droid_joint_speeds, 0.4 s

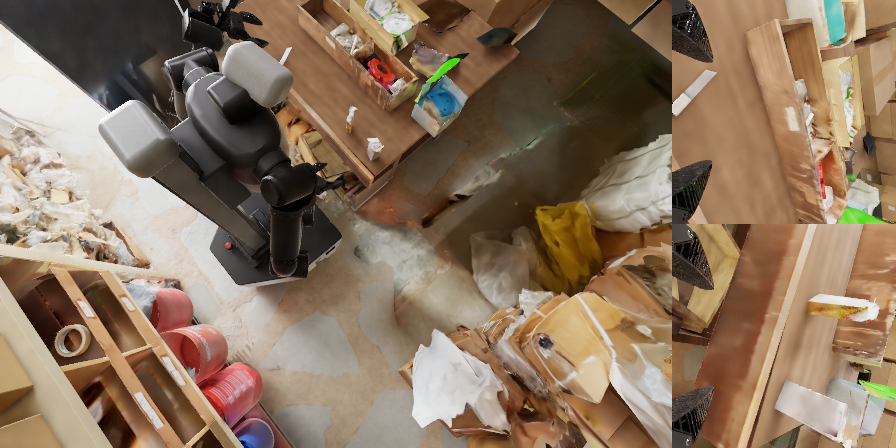R joints 32 -27 38 -107 0 0 -36, 274 -106 770, 90 10 -43, 20 -96 21, 92. L joints 12 15 45 -131 -18 54 -81, 374 445 990, 74 -32 -59, -38 -92 1, 92. Camera -106 -552 2208, 15 18 -97, 76 -65 0

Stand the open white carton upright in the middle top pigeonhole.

[-0.17, 0.33, -0.23, -0.15, -0.28, -0.20, -0.33, 0.00, 0.00, 0.00, 0.00, 0.00, 0.00, 0.00, 0.00, 0.00]
